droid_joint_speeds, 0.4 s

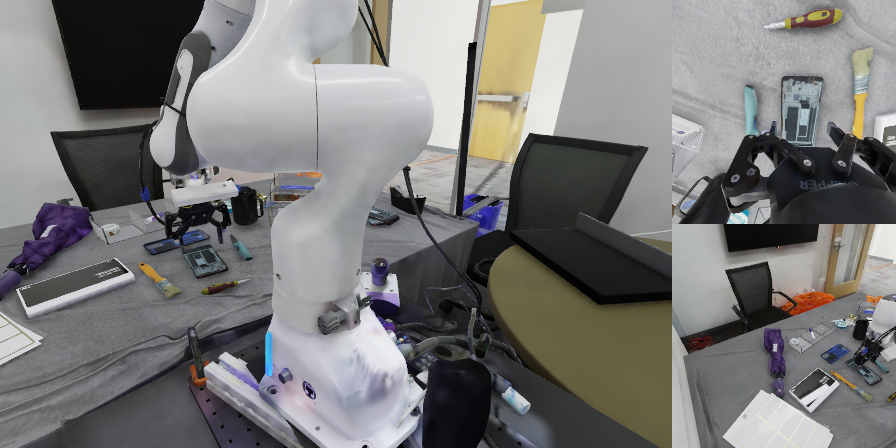R joints -32 29 27 -133 -33 155 26, 507 -7 41, -1 0 -100, 9 100 0, 88. Camera -315 224 433, 72 -58 -38, -63 -78 0

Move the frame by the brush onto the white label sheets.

[0.00, 0.00, 0.00, 0.00, 0.00, 0.00, 0.00, 0.00]
